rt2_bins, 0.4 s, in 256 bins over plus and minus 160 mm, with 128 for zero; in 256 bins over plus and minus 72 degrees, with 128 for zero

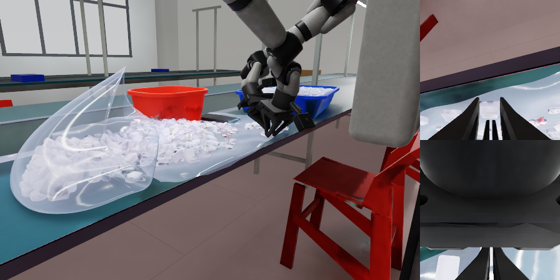R 293 -111 30, -59 22 -78, 33 94 1, 3. L 274 -105 14, 35 -12 -93, 34 94 0, 21. Camera -100 601 213, 62 -73 -27, -76 -65 0

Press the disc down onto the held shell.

0 131 125 119 128 128 128 248 128 128 128 128 128 128 216
